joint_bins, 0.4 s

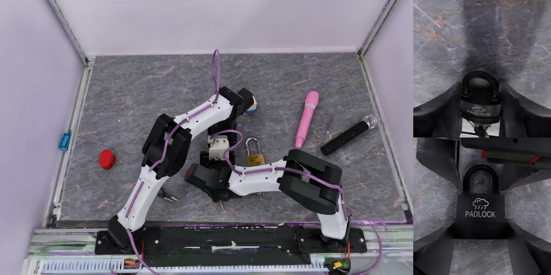R joints 69 114 63 -12 54 56, 254 28 19, 84 -3 -53, -3 -100 2, 57. L joints -42 137 115 -72 -8 -40, 309 24 19, 4 15 -99, -5 -99 -16, 45. Camera -160 37 979, 47 3 -88, 0 -100 -3

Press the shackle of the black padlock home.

128 128 129 127 125 127 244 128 127 136 119 131 128 203
